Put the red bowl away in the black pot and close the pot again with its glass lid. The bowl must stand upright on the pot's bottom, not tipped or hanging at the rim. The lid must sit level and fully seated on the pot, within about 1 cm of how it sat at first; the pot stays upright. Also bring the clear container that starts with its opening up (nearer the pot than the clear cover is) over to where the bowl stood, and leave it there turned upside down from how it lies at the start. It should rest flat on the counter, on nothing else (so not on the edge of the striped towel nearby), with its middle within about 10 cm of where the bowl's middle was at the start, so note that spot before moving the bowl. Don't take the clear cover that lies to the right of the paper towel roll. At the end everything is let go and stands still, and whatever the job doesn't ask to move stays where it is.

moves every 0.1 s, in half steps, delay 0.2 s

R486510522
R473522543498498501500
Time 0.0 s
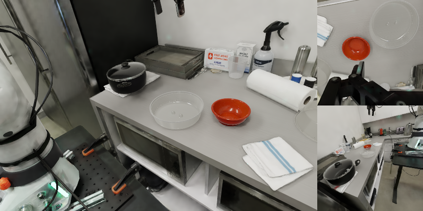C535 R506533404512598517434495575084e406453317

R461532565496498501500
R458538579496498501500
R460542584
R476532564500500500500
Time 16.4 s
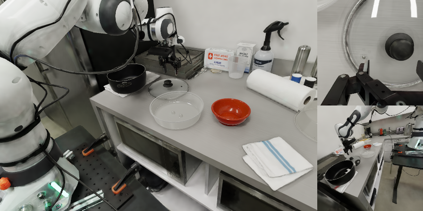C535 R505624498501600500421501561065e455519396

R527504427504498505488
R528506429506498504500
R535506426508498504500
R529504439507498502500
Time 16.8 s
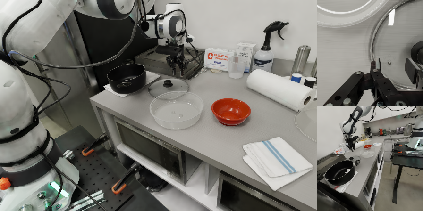C535 R514621485498600499422499562039e460509390

R532504436507498502500
R534502435508498504500
R541502428508498504500
R533502442508498504500
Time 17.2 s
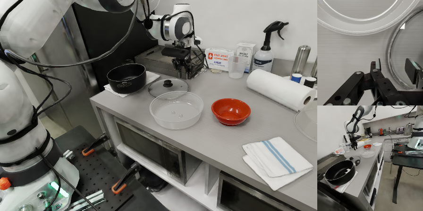C535 R521621475497600500423498563039e463505385

R534502439509498501500
R534504439509498501500
R538504434510500503500
R529504445508498504500
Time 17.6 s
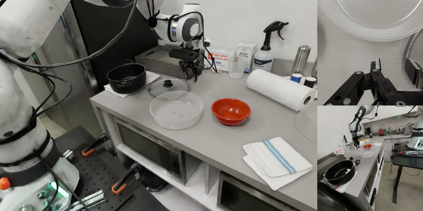C535 R528621465496600501424496564039e467502380

R533502444509498501500
R535502443509498501500
R539502437510500503500
R531502449509498501500
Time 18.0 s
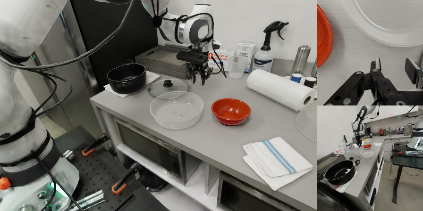C535 R536621456494600502425494566039e470500375

R534502446509498501500
R535504443509498501500
R542504439510500503500
R533504450509498501500
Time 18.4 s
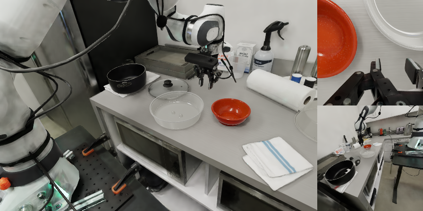C535 R543621446493600503426492567039e473499371

R535504448509498501500
R536504445509498501500
R542502439509500501500
R533502450507500502500
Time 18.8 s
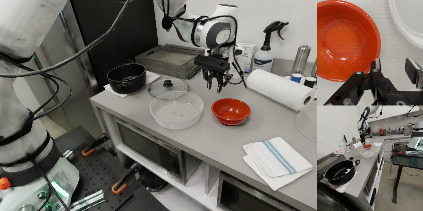C535 R550621437492600505427490567039e476499366

R535502449507498502500
R538502446508498504500
R545502442508498504500
R538502453506498504500
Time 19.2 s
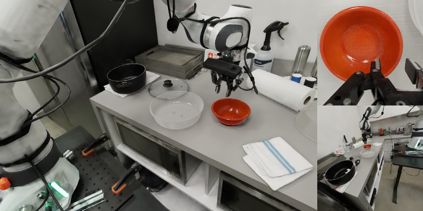C535 R557621427491599507428489569039e478499361

R542506449506500504500
R544512451508500504500
R548518449508500504500
R544522457508498504500
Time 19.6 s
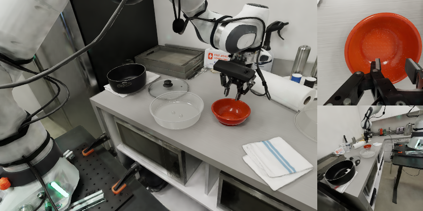C535 R564620417490599508429487569039e481499357

R537532468506498504500
R531540479505498502500
R526542489505498502500
R521542493
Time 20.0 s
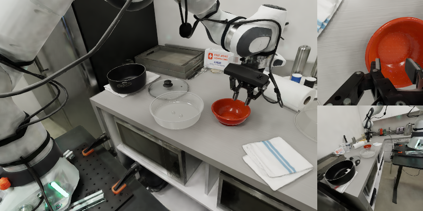C535 R570621409488599510430485570039e483501353

R519538493
R517532494
R517530494
R517528494
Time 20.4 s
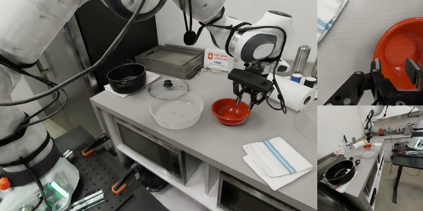C535 R572625407488599510431484570039e485505353

R515528495
R513526495
R511522496
R508520499
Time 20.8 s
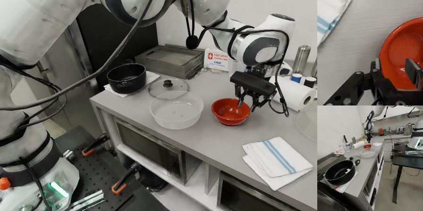C535 R574627405488599511431484570039e486507352

R507516502
R505516502
R505516502
R505516502
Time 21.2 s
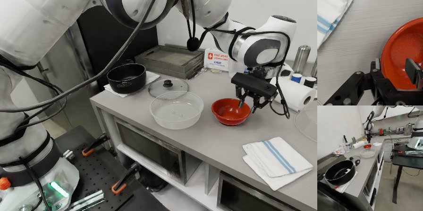C535 R574627405488599511431484570039e486508352

R504514501
R504510501
R503504503
R501500504
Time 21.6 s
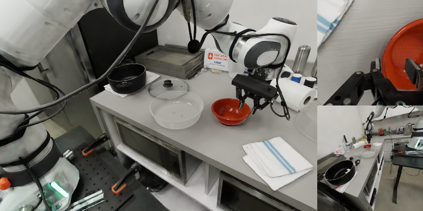C535 R575629405487599511430483569039e487509352

R501498504
hold
hold
hold
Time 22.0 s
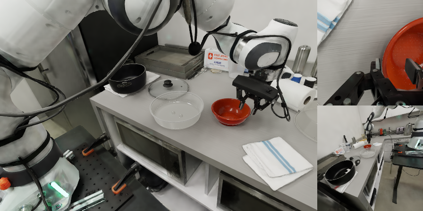C535 R575629405487598512430483569039e487510352

hold
R506520500
R516542503
R514556504
R510564505
R508548506
R509526507
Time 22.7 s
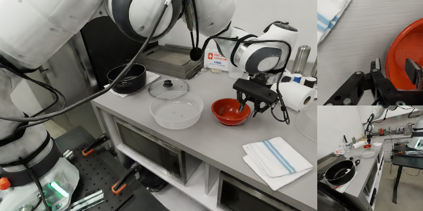C535 R576634405487598512430482569039e488514352

R511508507501500496461
R511500507501500496461
R508498506499500496463
R506500506499500496472
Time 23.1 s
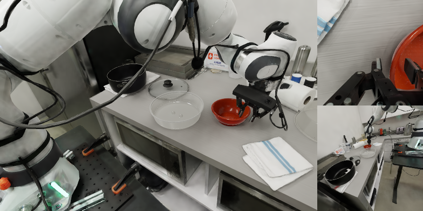C535 R576639405486598512430481569032e489518352

R506500504499500496481
R503502503499500498490
R501472502499500498492
R498440501499500498492
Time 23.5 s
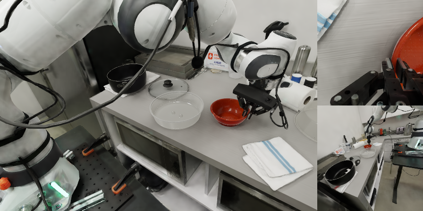C535 R576638406487598513430481569008e489518353

R484396510497500499492
R468360518
R430352535
R395358550496502508492
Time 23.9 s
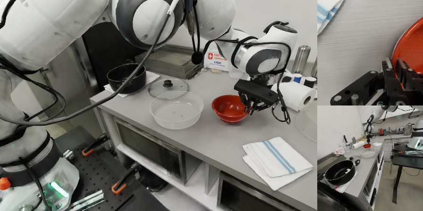C535 R578632408489599514429483568008e488514353

R401402533496504508492
R397436526494504508492
R399462521494506508492
R400472529496506508492
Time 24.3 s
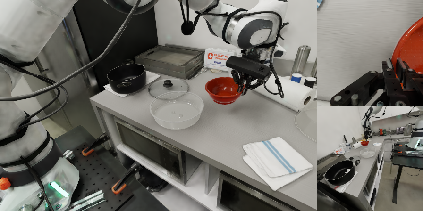C535 R571614418490599514428483567008e482501355

R417476523498506505492
R419474529499506503492
R416472534498506501492
R410470540498506501492
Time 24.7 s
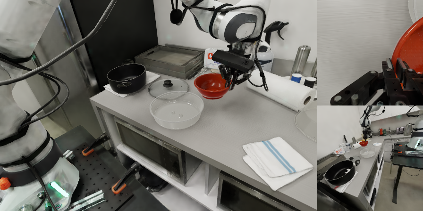C535 R560612424488598513428482567008e478495357

R421472530498506501492
R420470530498506501492
R418470531498506501492
R411470536498506501492
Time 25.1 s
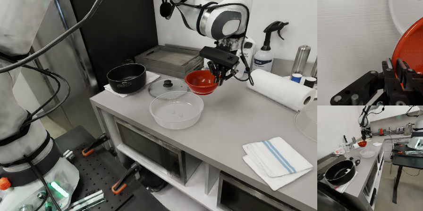C535 R551610432488598513428482567008e474490359

R423474527498506501492
R421474530498506501492
R420474530499506503492
R415474536499506503492
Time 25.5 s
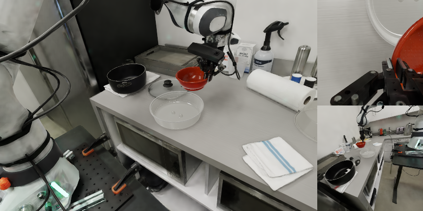C535 R541607440488598513428482567008e470487362

R426476526498506501492
R425476528498506501492
R422476532498506501492
R415476536498506501492
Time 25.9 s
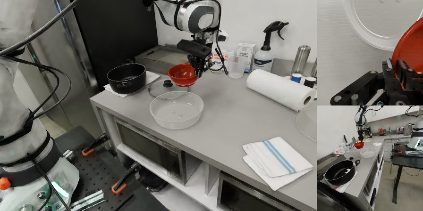C535 R532606448487598513428482567008e467485364

R429480527498506501492
R427480528498506501492
R425480528498506501492
R419480535498506501492
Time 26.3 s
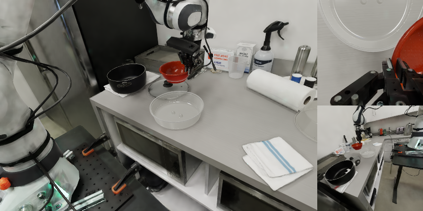C535 R522604456487598513428482567008e463483367

R431482526497506499492
R429482527
R428484530496502499492
R421484534
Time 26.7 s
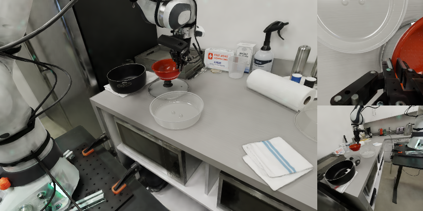C535 R512603464487598513428481567008e460482370

R435484525
R435486527495502498492
R437486531497500497492
R430486537
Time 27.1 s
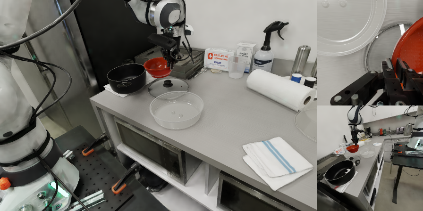C535 R502602471486598513428481566008e456482373

R445486530496500495492
R444488533496500495492
R443492537494500496492
R437494543494500496492
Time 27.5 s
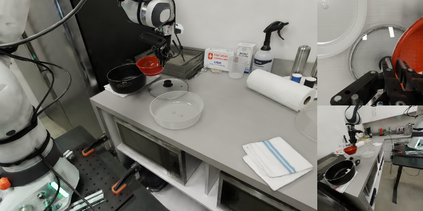C535 R492601478486598513426481565008e453482376

R449498537494500496492
R448500538494500496492
R446502540494500496492
R440502547494500496492
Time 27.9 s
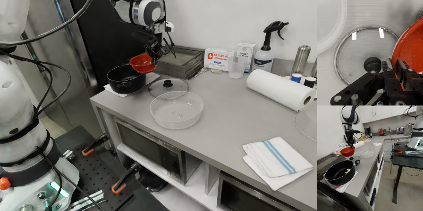C535 R482600485487598513425481564008e450483379

R449502537492500496492
R448502539492500496492
R446502540492498496492
R442502546492498496492
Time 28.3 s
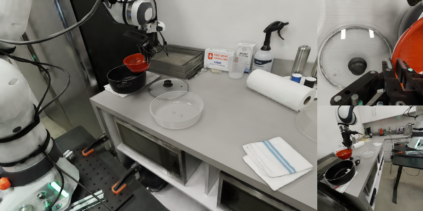C535 R473600493487598513424482562008e447485383

R453502536490500497492
R449502537490500497492
R448502539490500497492
R448502544492500496492
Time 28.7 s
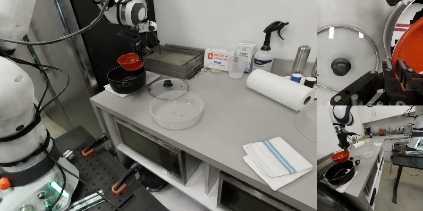C535 R463601501487598512422482560008e443488388

R454502537492500496492
R461502533492500496492
R471502525492502496492
R478500521492502496492
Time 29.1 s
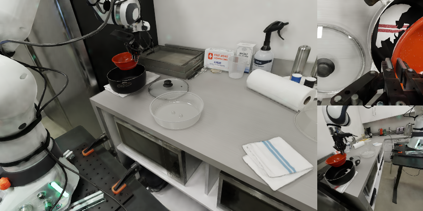C535 R454601508487598512421482559008e440492392

R484500516492502494492
R487500511492502494492
R490500508492502494492
R493498505492502494492
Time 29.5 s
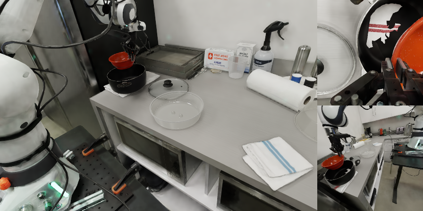C535 R448601513486598511421482558008e438495395

R495498504492502494492
R497498503492504494492
R496498501492504496492
R501498497494504496492
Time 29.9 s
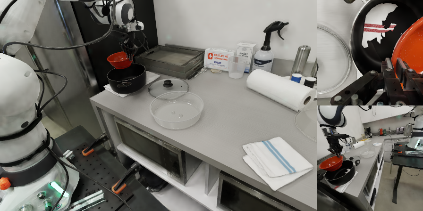C535 R446601515486598511420483557008e437497396

R504498494494504494492
R507498491494504494492
R507498491494504494492
R507498491494504494492
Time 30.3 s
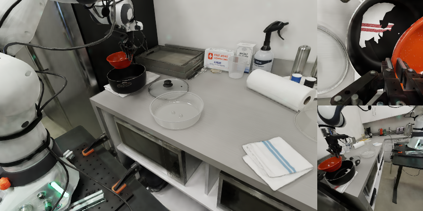C535 R444601517486598511420482558008e437499397

R509498490492504494492
R507498491494502496492
R504498494
R503500497
hold
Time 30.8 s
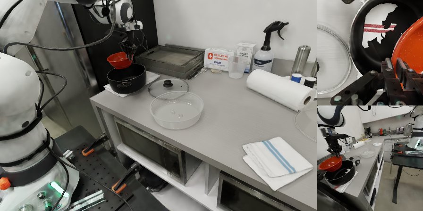C535 R445601516488599509420485559008e436499397

hold
hold
hold
R495526493
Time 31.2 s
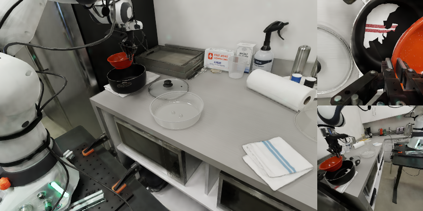C535 R446601515489599508421486559008e436499397

R493552487
R494580489
R496596495
R498602501
R499602504
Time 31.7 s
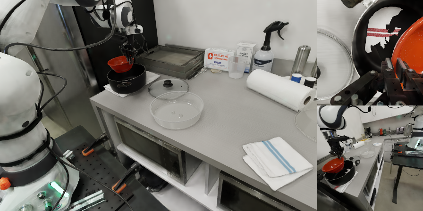C535 R445608514489599506420487559008e437501398

R500598506
R501582510
R503566514506500500492
R503556516506500500492
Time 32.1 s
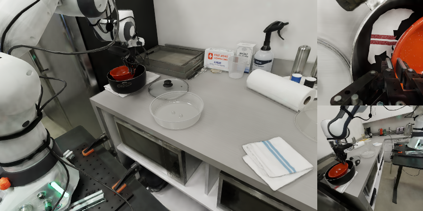C535 R444624512489599505421488560008e437508401

R504546518506500500492
R504542518508498499492
R503528516508498499492
R503516516508498499492
